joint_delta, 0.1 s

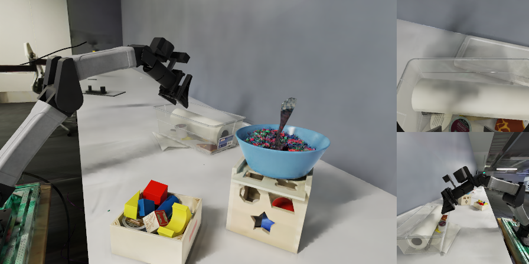R joints 24 134 143 -44 3 2, 560 239 152, 77 29 -57, 35 -94 0, 62. Camera 213 -621 361, 42 85 -32, 90 -43 5

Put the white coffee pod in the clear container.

R500371386517496499502
